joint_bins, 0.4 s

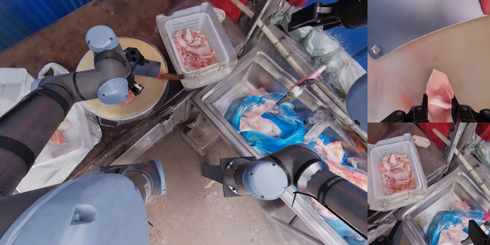R joints -72 -53 -111 -78 81 15, 371 -323 483, 49 0 -87, 0 -100 0, 87. L joints -81 -86 -133 -51 90 42, 390 190 131, 0 0 -100, -54 -84 0, 32. Camera 62 12 804, 25 -5 -97, -6 -100 4

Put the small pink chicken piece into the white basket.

128 128 128 128 128 128 254 118 138 165 81 128 118 0
